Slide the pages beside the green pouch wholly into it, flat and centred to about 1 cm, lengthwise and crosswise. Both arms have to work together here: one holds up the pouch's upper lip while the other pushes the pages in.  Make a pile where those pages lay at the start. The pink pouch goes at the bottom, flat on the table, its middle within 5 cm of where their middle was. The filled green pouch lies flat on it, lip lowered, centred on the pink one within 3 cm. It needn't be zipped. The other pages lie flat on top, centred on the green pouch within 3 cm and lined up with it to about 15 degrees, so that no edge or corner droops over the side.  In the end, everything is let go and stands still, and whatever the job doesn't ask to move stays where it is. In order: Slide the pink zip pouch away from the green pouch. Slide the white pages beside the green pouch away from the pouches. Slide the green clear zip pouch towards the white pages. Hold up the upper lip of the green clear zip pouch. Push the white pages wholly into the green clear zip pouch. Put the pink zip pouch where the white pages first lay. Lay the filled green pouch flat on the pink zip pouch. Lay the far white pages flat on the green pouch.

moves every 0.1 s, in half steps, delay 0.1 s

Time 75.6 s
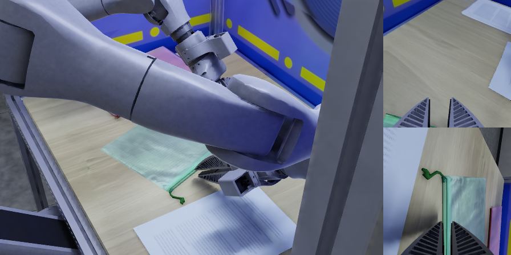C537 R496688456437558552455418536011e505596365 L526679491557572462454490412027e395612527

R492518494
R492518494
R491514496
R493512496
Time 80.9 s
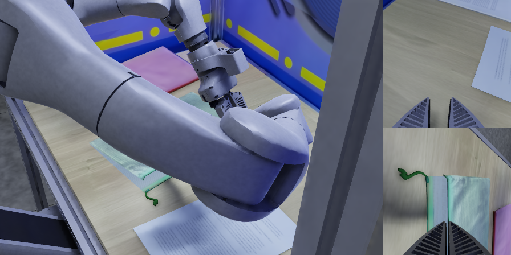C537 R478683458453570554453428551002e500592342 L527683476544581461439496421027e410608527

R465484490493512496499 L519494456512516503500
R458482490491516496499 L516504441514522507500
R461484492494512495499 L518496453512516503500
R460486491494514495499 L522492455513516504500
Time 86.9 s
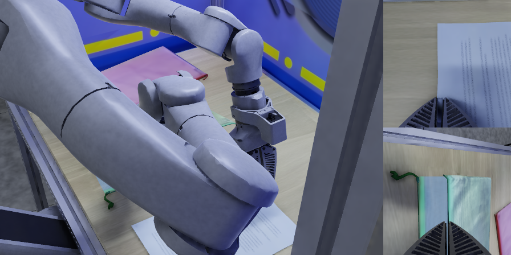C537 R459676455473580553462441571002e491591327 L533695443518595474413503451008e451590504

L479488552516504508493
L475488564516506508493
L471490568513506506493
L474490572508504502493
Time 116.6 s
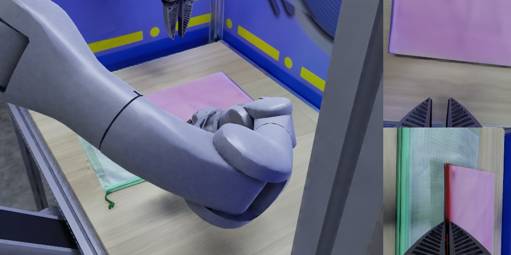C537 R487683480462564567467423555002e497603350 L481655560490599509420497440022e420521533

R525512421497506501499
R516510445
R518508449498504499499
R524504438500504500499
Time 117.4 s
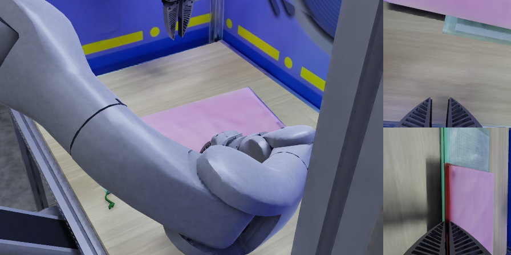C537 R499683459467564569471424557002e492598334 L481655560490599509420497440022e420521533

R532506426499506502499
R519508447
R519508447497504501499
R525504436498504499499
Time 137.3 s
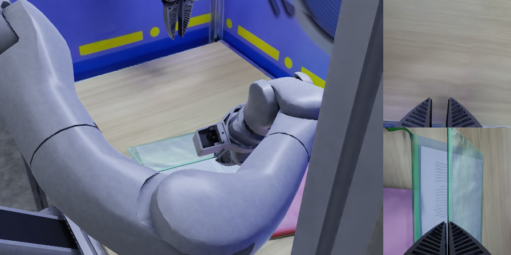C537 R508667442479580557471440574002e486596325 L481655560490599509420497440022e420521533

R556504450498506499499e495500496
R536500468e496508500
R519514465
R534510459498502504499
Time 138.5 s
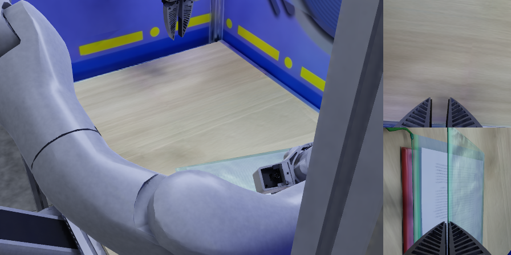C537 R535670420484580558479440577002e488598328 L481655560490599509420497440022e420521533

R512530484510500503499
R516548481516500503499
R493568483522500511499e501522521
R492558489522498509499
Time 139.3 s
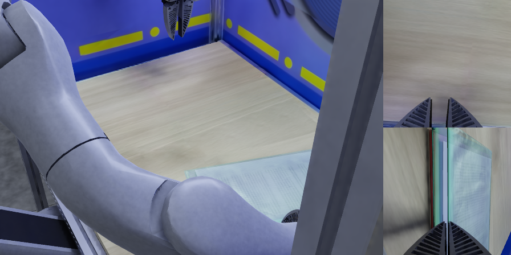C537 R539687414481565574483424563002e489605336 L481655560490599509420497440022e420521533

R519508494510502498499
R514502498505502498499
R501508498504500500499
R496512498505498503499
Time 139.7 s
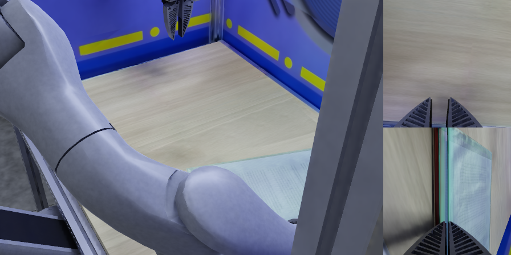C537 R540689413481560578484420558002e490604337 L481655560490599509420497440022e420521533

R498512499
R503504504504500500499e506496505
R498500504503500499514e504490493
R502492501500500500509
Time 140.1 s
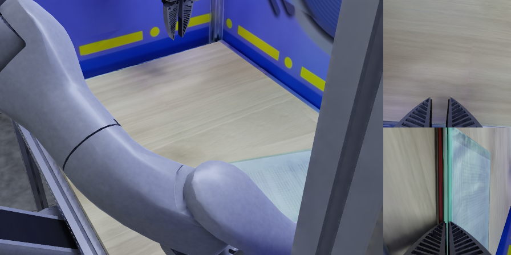C537 R540691414480557579485418555004e491605339 L481655560490599509420497440022e420521533

R500494500500500500507
R497500496
R495502496
R495502496
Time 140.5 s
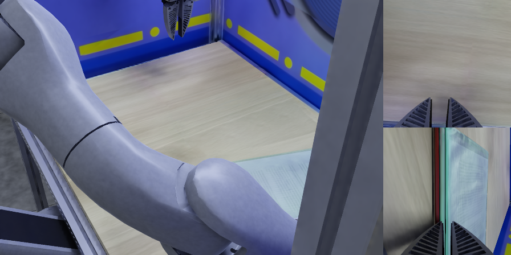C537 R540690414480557580484418555011e491604338 L481655560490599509420497440022e420521533

R495502496
R495502496
R495502497
R495502497
R495502497
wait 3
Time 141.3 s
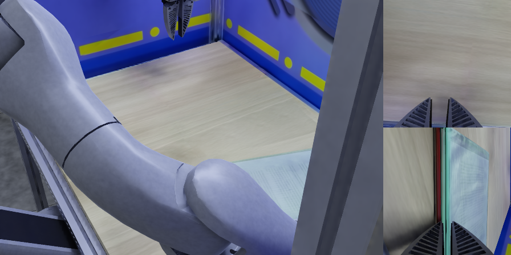C537 R540690414480557579485418555011e491604338 L481655560490599509420497440022e420521533

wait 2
R502498496
R502494492
R509478482496500498500
R513462478494498495500
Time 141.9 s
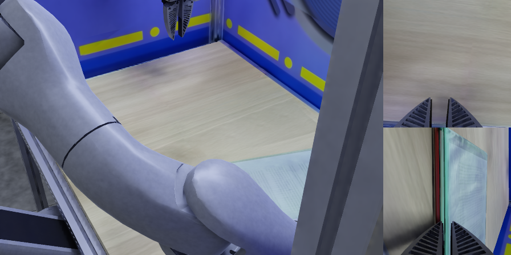C537 R539689413480557579485418555011e491603337 L481655560490599509420497440022e420521533

R530462484487496485500
R544474488482496478500
R547490490477496475505
R546502489473494473505e503468479
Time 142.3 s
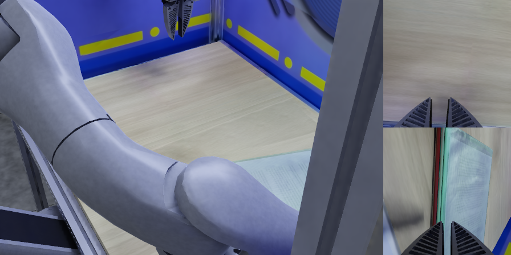C537 R546683410485567573475426563011e491598332 L481655560490599509420497440022e420521533

R546504492474492472505e504470482
R565492494476494468500
R563492498476494468505
R561494499476494468500
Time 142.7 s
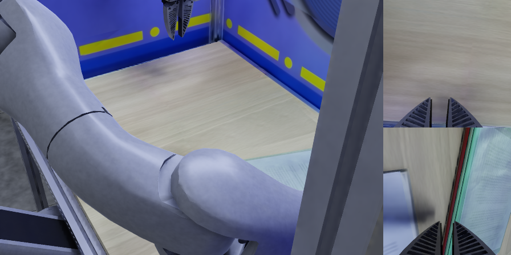C537 R554686408495581558460445574016e492593329 L481655560490599509420497440022e420521533

R560494500477494471504
R553492501479496474500
R541490507487496480500
R534490508490496484500
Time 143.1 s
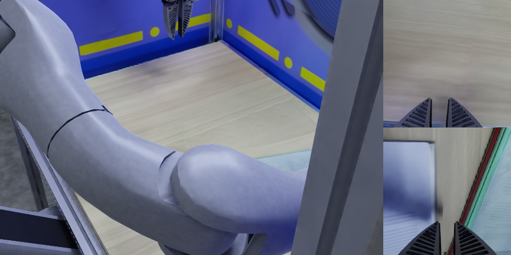C537 R563686406509589544449466579020e493592330 L481655560490599509420497440022e420521533

R536492504488498483500
R533492505490498484500
R528492507493498488500
R524492505494498490500
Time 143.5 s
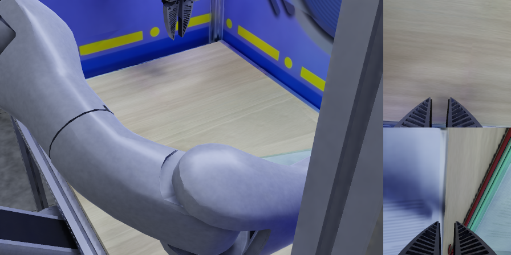C537 R568686406516592537445477580020e493592330 L481655560490599509420497440022e420521533

R520492505497498492500
R518494504497498492505
R519496503495500491505
R521498499495500493500
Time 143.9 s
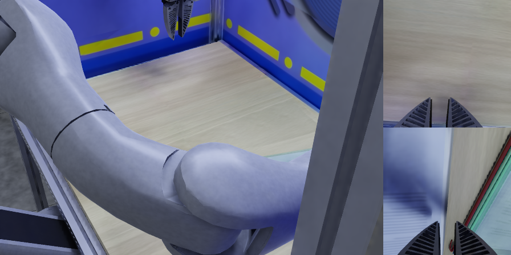C537 R570686406520592534443482580022e493593331 L481655560490599509420497440022e420521533

R516498503495500493500
R513496500496500494500
R506496505
R507496504
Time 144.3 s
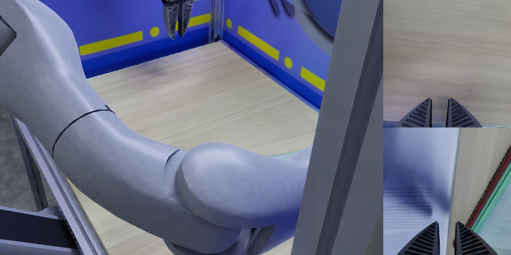C537 R572686406523592532442487580023e494593332 L481655560490599509420497440022e420521533

R505498503
R506498501
R506498501
R504498502
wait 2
R504510500
R507520499
R504526500
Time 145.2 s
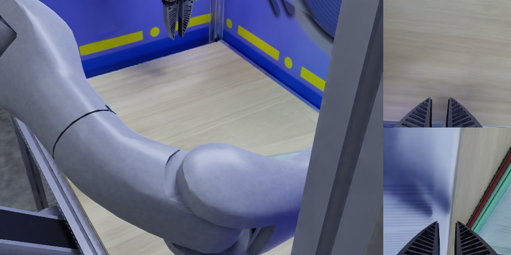C537 R573686406524592532442487581023e494593332 L481655560490599509420497440022e420521533

R502528501
R497526501
R496522500
R494518499
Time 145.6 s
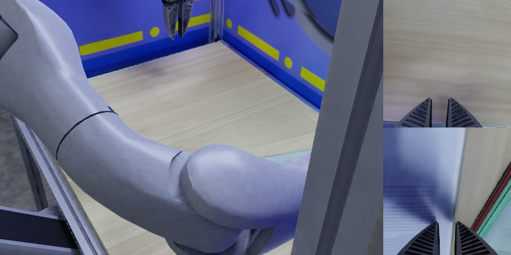C537 R575690406524592532442487581023e494595333 L481655560490599509420497440022e420521533

R494516499
R495512497499502502493
R495508497499502502493
R494504499
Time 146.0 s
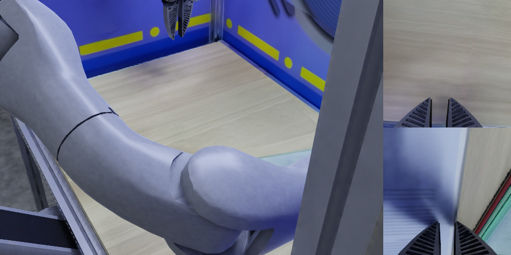C537 R575692406524592531443487581018e494596334 L481655560490599509420497440022e420521533

R494504499
R496504500
hold
R497500501500500500494
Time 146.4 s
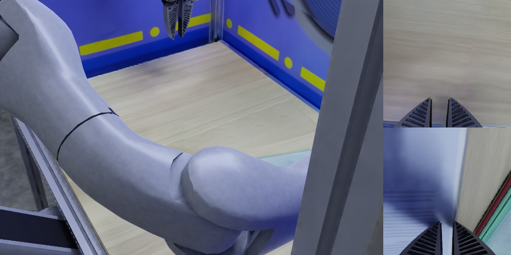C537 R574693406524592531443487581016e494596334 L481655560490599509420497440022e420521533

R498500499500500500494
hold
hold
hold
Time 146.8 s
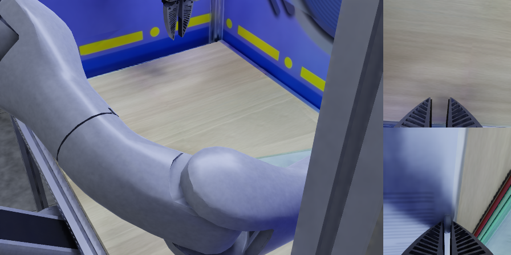C537 R574693406523592531443487581009e493596334 L481655560490599509420497440022e420521533

hold
R500500500500500500491
R500500500500500500492
R500500500500500500493
R500500500500500500493
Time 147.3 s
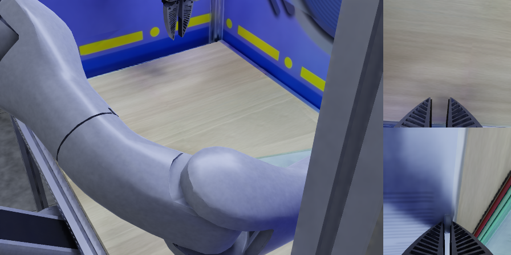C537 R574693406523592531443487581008e494596333 L481655560490599509420497440022e420521533

R500500500500500500493
R500486500504500502493
R500472500505500503493
R501446498508500506493
R502424501512500508493
R505432498511500505493
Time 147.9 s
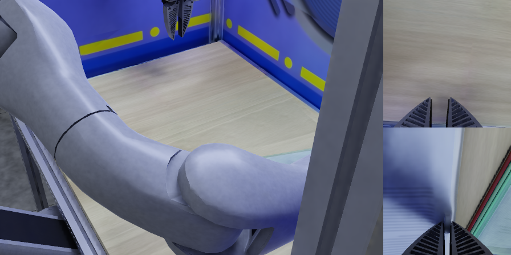C537 R573684406520591537444480580008e494593332 L481655560490599509420497440022e420521533

R504452497507500504493
R503476499
R502488501
R500494500
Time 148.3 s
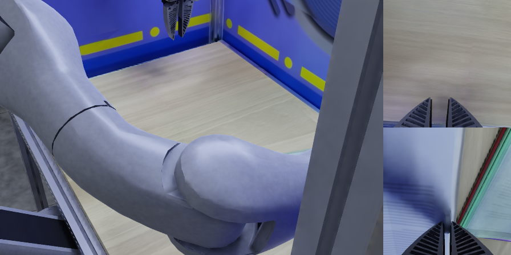C537 R574679406518590540444476580008e495590331 L481655560490599509420497440022e420521533

R499494502
R499496502
R501496503
R501496503
hold
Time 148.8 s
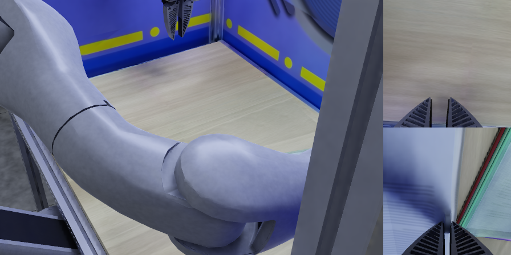C537 R574678406518590540444476580008e495590331 L481655560490599509420497440022e420521533

hold
hold
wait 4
R493486501502502501493
R487470505504504502493
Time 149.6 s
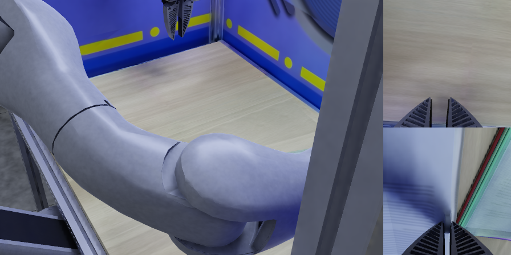C537 R574677407518590540445475579008e494589330 L481655560490599509420497440022e420521533

R466452510509510504493
R445444513514514507493
R439462510514518507493
R438482508513520506493
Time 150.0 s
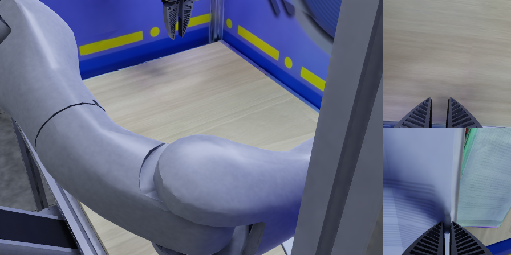C537 R564665412518586548453465581008e490585323 L481655560490599509420497440022e420521533

R435490510511520505493
R462498501505512503493
R446522500505510507493
R439506519513514509493
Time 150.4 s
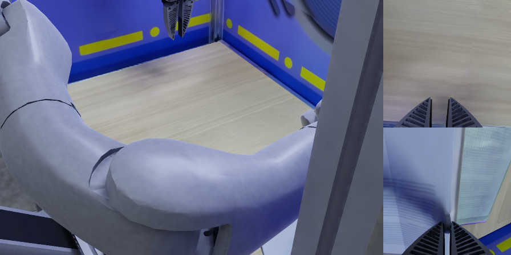C537 R558659416523582553460458582008e481581314 L481655560490599509420497440022e420521533

R406526523515518514493e429534467
R398544535520516519493e429562476
R402544554525516521493e428586487
R415548550525512521493e436590498
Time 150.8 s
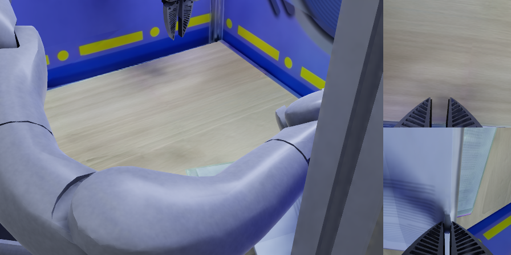C537 R550658423524576560467449579008e475587312 L481655560490599509420497440022e420521533

R448536557522506513493
R474522567521502508493
R484510574522500506493e485570535
R497508570515502501493e491568540
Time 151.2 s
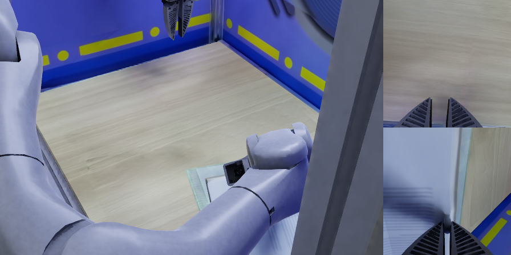C537 R539666435519569570475435572008e468601315 L481655560490599509420497440022e420521533

R485524571506500501493
R491524569
R502506546
R501512543499502497493
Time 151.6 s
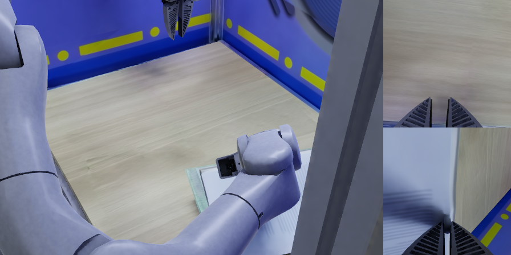C537 R536671448519566573475431569008e467613324 L481655560490599509420497440022e420521533

R494534548495502497493
R490534562495502497493
R499516544
R501518538496502498493
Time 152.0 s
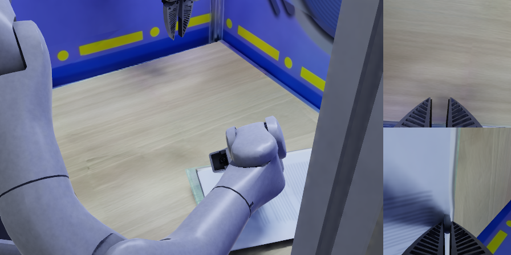C537 R534678456520569570475435572008e468619330 L481655560490599509420497440022e420521533

R498534535493500496493
R495528538495500497493
R501520530495502497493
R501516521
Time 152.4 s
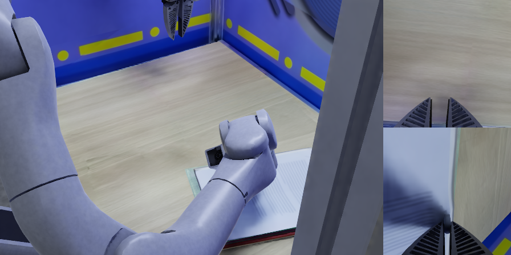C537 R532684462521572566474439575008e468623337 L481655560490599509420497440022e420521533

R500514518496502498493
R500514513
R500510513
R502510510498500499493
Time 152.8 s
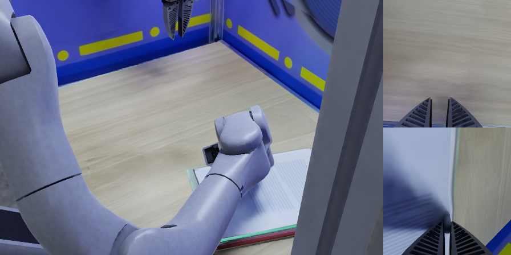C537 R532687466522573565474441576008e469625341 L481655560490599509420497440022e420521533

R500510509
R500506504498500499493
R497500505497500501514
R497494510498500499509
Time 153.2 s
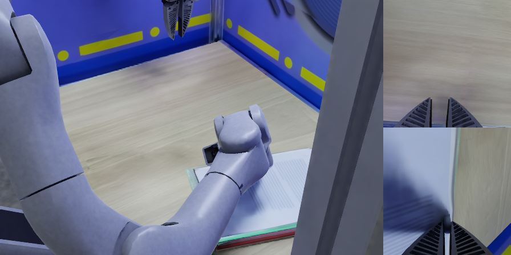C537 R532688467522574564473442577008e469626343 L481655560490599509420497440022e420521533

R496494509500500500507
R496498505
hold
hold
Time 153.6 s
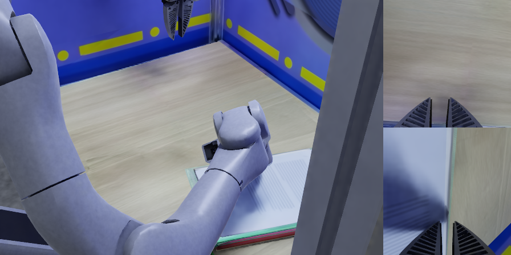C537 R532688468522574563473442577016e469626344 L481655560490599509420497440022e420521533

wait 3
R501482498
R501464494
R513434486504498506500
R517418484505496513500
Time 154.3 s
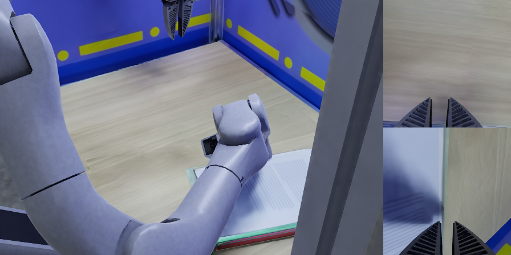C537 R531682468520574564475441576016e471624344 L481655560490599509420497440022e420521533

R530414484508492520511
R536418486511488528511
R542418487513488529513
R543418490513488529508
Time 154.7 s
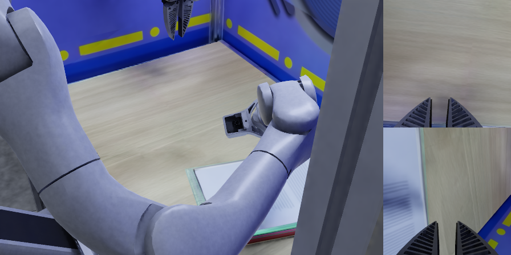C537 R534664466499570571483430569029e483617346 L481655560490599509420497440022e420521533

R534438490508492520508
R529450494507496512505
R512478499504496506500
R505492498
